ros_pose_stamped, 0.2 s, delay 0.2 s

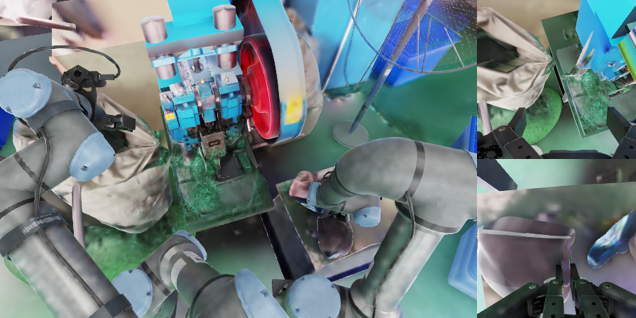R 351 -416 -55, -6 18 -98, 96 29 0, 10. L 370 288 463, 48 -2 -88, 0 -100 3, 88. Camera -96 -47 1053, 54 1 -84, 2 -100 0
right_pose: {position: {x: 0.3510, y: -0.4159, z: -0.0549}, orientation: {x: -0.594, y: -0.799, z: -0.054, w: 0.076}}
right_gripper: {position: 0.0097}
left_pose: {position: {x: 0.3705, y: 0.2884, z: 0.4631}, orientation: {x: 0.969, y: 0.006, z: 0.247, w: 0.012}}
left_gripper: {position: 0.0875}

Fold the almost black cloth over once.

right_pose: {position: {x: 0.3494, y: -0.3985, z: -0.0589}, orientation: {x: -0.580, y: -0.782, z: -0.135, w: 0.185}}
right_gripper: {position: 0.0000}
